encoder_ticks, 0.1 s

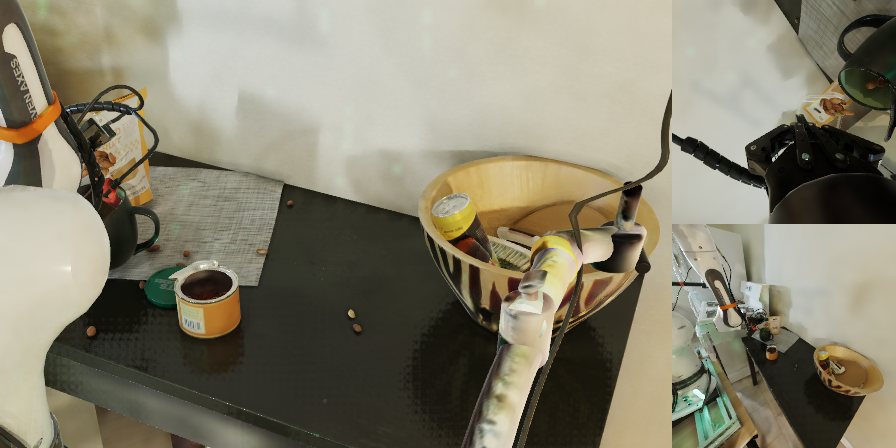R joints 24 7 9 -158 -140 106 124, 509 165 215, 99 -8 -10, -2 70 -71, 3. Camera -431 -441 761, 81 24 -54, 28 -96 0
2324,2132,2155,255,450,3255,3456,3

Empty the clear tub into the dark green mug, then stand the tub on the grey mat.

2345,2201,2161,219,423,3081,3507,0
